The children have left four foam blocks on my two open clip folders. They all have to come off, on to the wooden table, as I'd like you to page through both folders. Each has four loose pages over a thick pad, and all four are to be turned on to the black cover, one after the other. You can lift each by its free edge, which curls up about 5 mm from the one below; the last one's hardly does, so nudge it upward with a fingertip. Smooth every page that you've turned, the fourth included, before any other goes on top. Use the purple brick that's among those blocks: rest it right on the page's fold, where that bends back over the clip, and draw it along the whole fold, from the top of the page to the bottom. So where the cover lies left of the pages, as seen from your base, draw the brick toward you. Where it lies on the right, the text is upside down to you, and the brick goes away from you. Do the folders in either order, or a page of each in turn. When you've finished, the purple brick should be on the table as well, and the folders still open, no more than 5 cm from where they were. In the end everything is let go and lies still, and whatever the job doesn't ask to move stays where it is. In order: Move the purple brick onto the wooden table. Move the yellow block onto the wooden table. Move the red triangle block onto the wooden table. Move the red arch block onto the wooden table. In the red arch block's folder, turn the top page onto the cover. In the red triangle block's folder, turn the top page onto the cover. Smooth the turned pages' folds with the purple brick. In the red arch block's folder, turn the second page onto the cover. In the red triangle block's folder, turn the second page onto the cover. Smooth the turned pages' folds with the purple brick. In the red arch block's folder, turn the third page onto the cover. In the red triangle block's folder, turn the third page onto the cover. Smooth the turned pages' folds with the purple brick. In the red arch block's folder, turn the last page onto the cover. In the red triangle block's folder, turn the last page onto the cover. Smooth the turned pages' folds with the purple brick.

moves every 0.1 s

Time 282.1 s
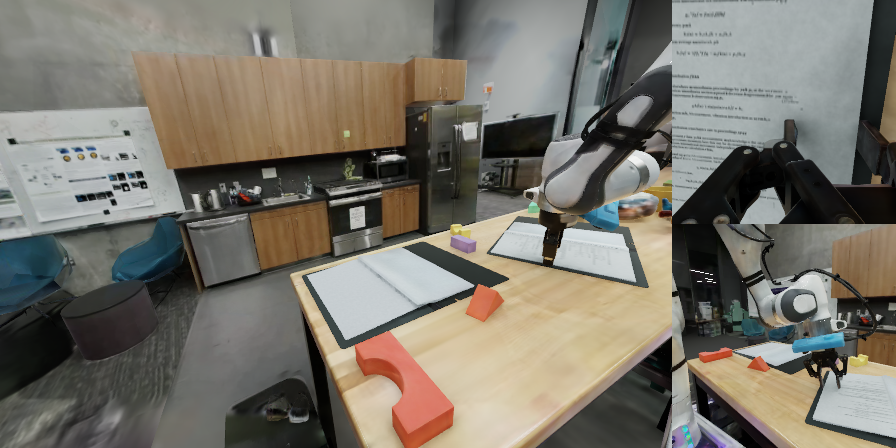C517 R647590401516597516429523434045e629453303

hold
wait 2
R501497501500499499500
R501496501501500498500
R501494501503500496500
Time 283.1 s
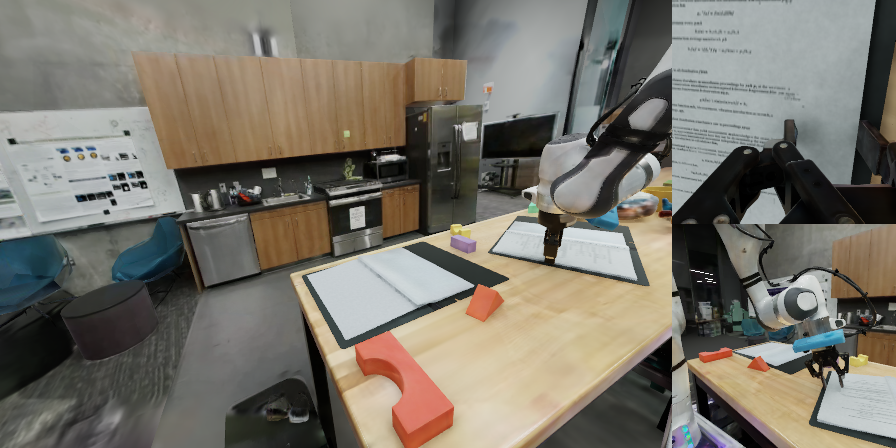C517 R650589403523595520432530433045e629453303

R497486498509502495500
R495486497509502495500
R495486496508502496500
R495487496508501497500
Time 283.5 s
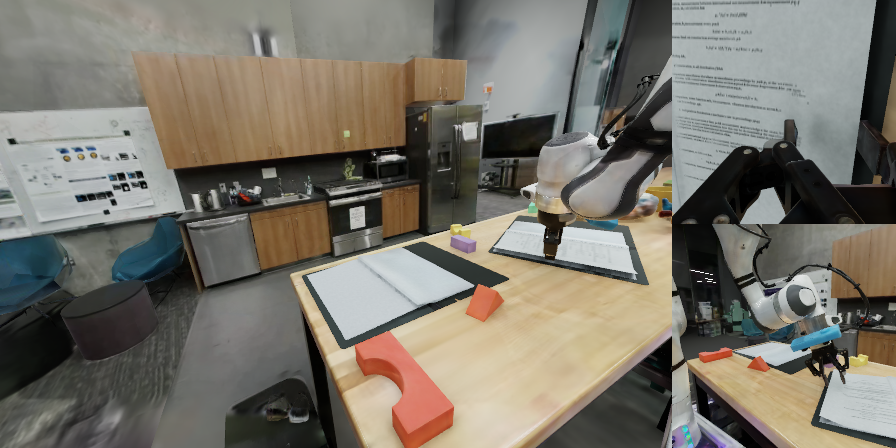C517 R650586404529592525434538435045e628453301

R495487496508501497500
R495488496507501498500
R495489496506501499500
R495490496504501500500
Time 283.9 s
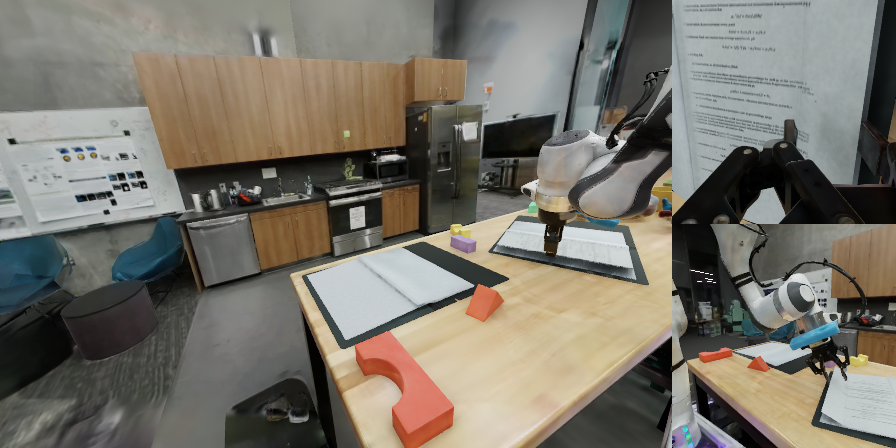C517 R651583405532590528436543436045e628452300

R495491496504501501500
R495493495503501501500
R494494495503501501500
R494495494
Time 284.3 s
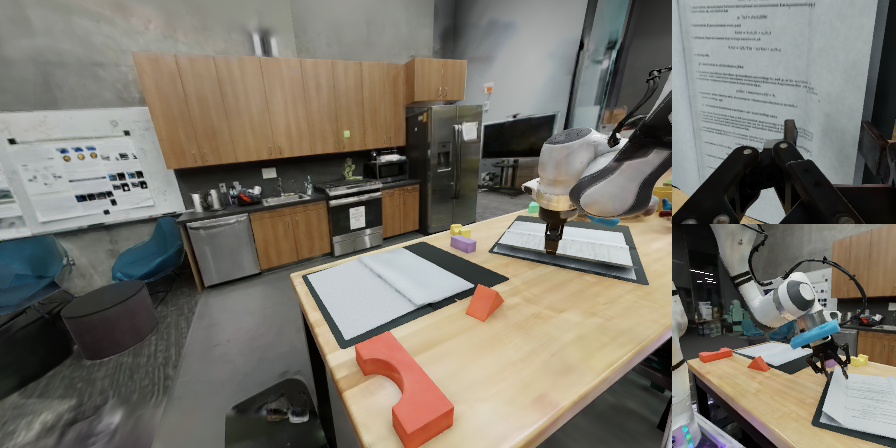C517 R652582405532590529435543437045e628452299

R493496494
R493496494
R493496494
R493497494
R494498495
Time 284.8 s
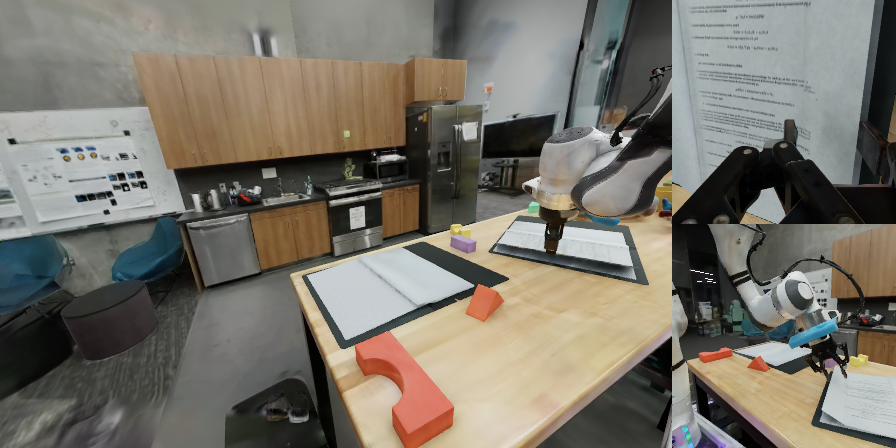C517 R651582404532590530435544438045e628452297

R496499496
R498499498
hold
hold
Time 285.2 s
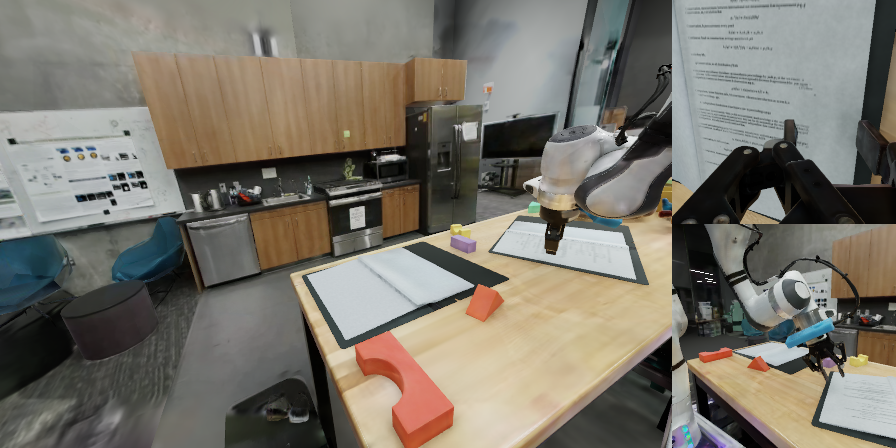C517 R650581403532590531434544439045e628452296

R501501502
R501501502
R501501502
R501501502
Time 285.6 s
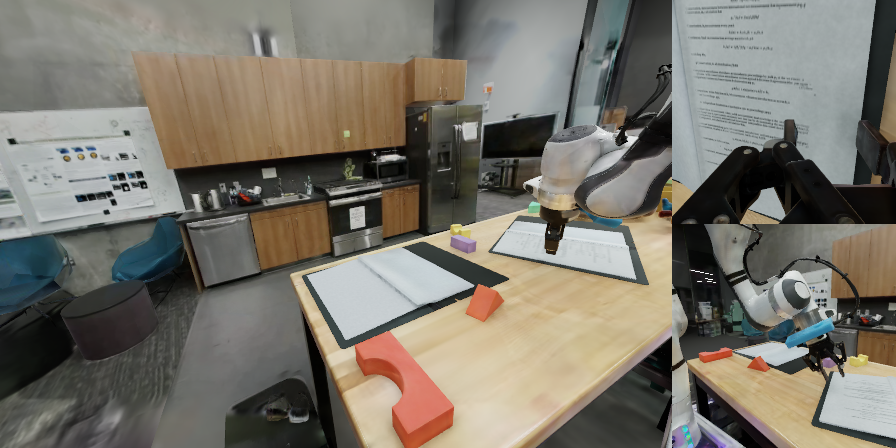C517 R650581403532590531435544439045e628452296

R501501502
R501501502
R501501502
R499506500495500504500
R497510498491499509500
R497515498487499512500
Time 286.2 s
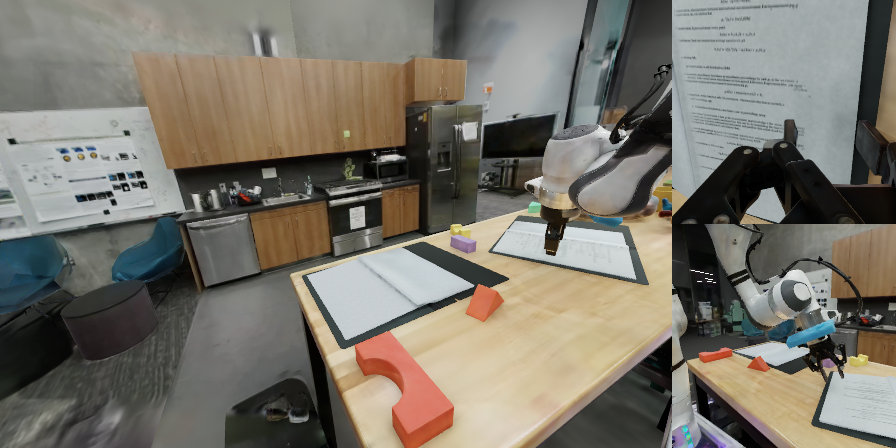C517 R650582403527592527431538438045e628452297

R498517499486498513500
R499514500488497509500
R498514501491497505500
R498513501493497503500
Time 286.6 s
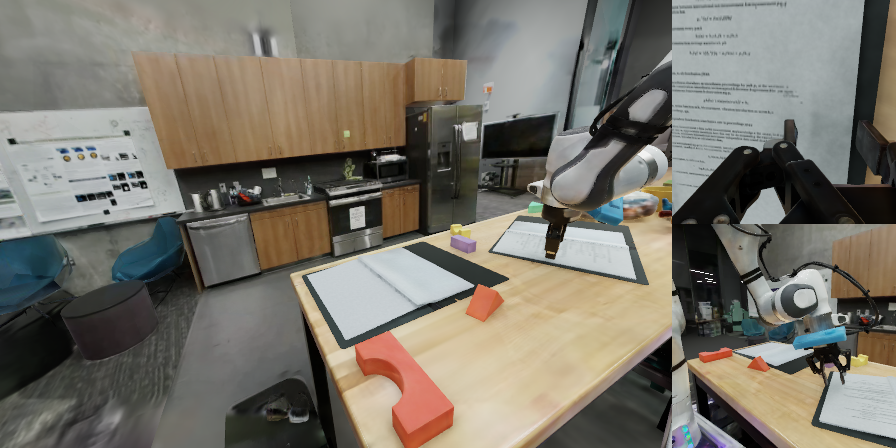C517 R650586403518596520428527435045e629453301

R497510499494498502500
R498508499495498502500
R498506499496498501500
R499505500497498501500
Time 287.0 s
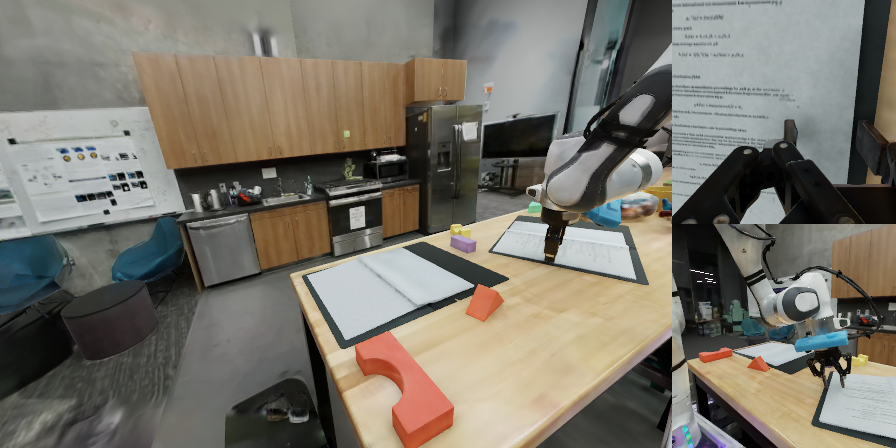C517 R650588403517597518428525435045e629453303

R499504500497498501500
R499503501497498501500
R499503502498498501500
R499503502498498501500
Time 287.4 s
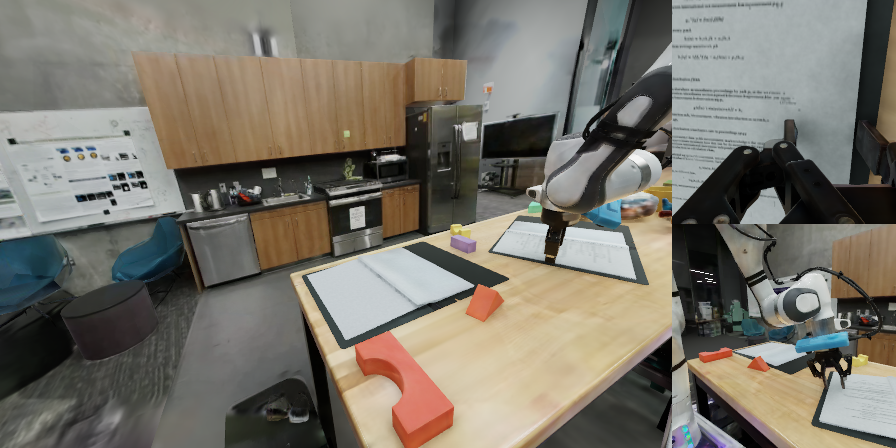C517 R650589403517597517428524435045e629453304

R499503502498498501500
R499502502498498501500
R499502503498497501500
R499501503498497501500
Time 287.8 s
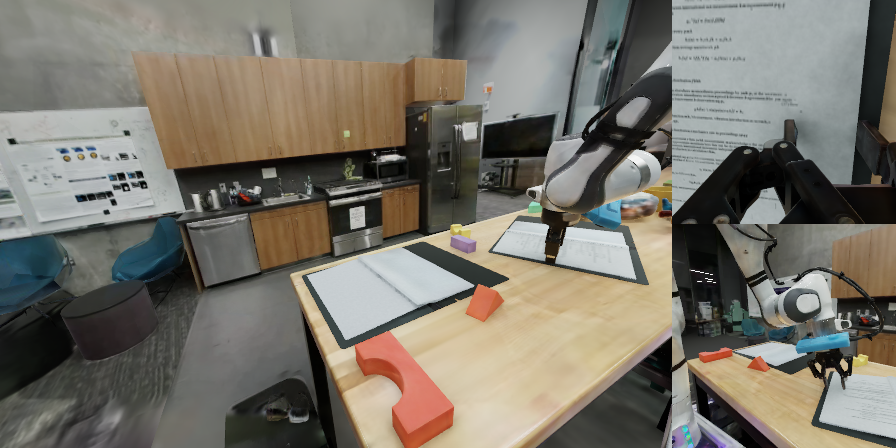C517 R651589403517597517428524435045e629453305

R499501503498498501500
R499501503
R499501503
R499501503
R499500503
